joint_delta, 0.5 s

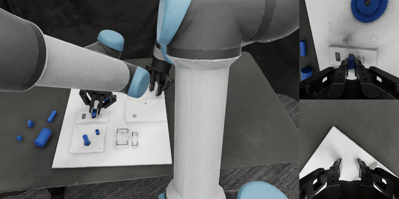R joints -185 -62 107 -126 -80 50, 558 -124 27, -12 19 -97, -83 -56 -1, 30. L joints -219 -71 115 -118 -79 -34, 466 113 49, -9 32 -94, -12 -94 -31, 11. Camera -130 2 726, 67 -10 -74, -15 -99 0

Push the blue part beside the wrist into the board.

R500500500500500500501 L510493518457480516489
